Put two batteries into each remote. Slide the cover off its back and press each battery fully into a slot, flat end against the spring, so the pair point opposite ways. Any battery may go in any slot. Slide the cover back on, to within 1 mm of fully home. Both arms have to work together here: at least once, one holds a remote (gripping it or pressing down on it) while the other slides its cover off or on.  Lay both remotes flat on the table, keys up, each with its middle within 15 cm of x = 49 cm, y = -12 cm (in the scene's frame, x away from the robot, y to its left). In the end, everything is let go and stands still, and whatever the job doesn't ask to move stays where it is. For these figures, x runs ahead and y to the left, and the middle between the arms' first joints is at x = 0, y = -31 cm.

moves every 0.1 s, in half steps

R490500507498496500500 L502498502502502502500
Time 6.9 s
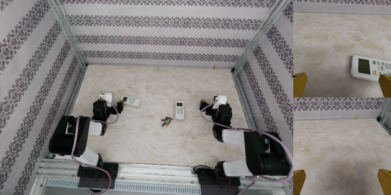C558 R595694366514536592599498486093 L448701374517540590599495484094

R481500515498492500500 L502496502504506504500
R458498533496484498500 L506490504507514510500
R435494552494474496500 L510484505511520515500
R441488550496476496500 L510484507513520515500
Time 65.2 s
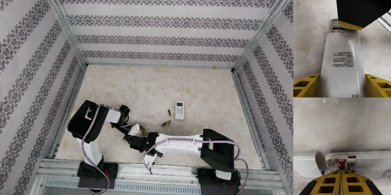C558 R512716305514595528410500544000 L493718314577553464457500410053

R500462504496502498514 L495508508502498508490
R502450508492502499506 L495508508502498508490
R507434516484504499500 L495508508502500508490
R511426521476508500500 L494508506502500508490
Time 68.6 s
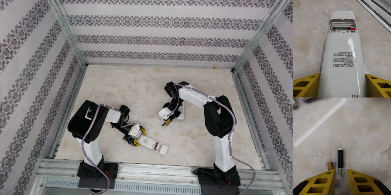C558 R526712340469589467429502571014 L493718314577553464457500410053

R496486494 L495508508502498508490
R499490492 L495508508502498508490
R501492492 L495508508502500508490
R501494492 L495508508502500508490
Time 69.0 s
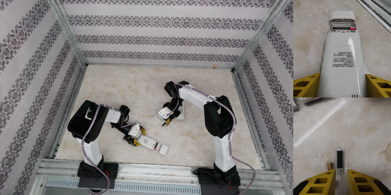C558 R526711340468589466429502571014 L493718314577553464457500410053

R502494496 L495508508502500508490
R502496498 L495508508502498508490
R500496500 L495508508502498508490
R500496502 L495508508502498508490
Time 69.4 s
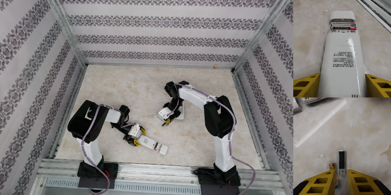C558 R526711340469589465429503571014 L493718314577553464457500410053

R500496502 L495508508502500508490
R500496502 L495508508502500508490
L495508508502500508490
R500496502 L495508508502498508490
R500496502 L495508508502498508490
R500496502 L495508508501498508490
L495508508502500508490
R498498498 L495508508502500508490
R494500496 L495508508502498508490
R489506491500498500500 L495508508502498508490
R483510485 L495508508502498508490
R479516481 L495508508502500508490
R477520479500498500500 L495508508502500508490
R483520483 L495508508502500508490
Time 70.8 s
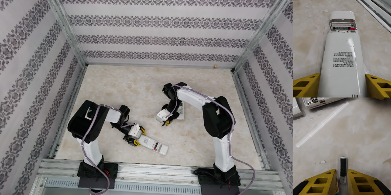C558 R525711337470588464428504569014 L493718314577553464457500410053

R485518491 L495508508502498508490
R488520499 L494508506502498508490
R488520501 L495508508502498508490
R488528501 L494508506502500508490
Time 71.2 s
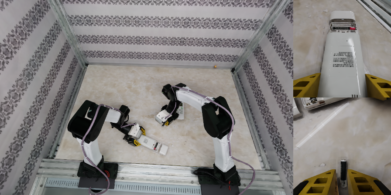C558 R524713336470588464428504569014 L493718314577553464457500410053

R490536499 L494508506502500508490
R490538499 L495508508502500508490
R490540499 L495508508502498508490
R492538501 L495508508502498508490
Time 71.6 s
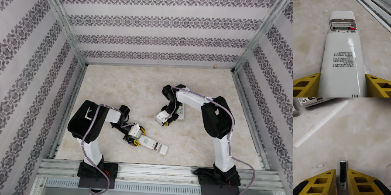C558 R524714336470589465428503569014 L493718314577553464457500410053

R494536500 L495508508502498508490
R498534504 L495508508502500508490
R504534508 L495508508502500508490
R509534511 L495508508502500508490
R511534513 L495508508502498508490
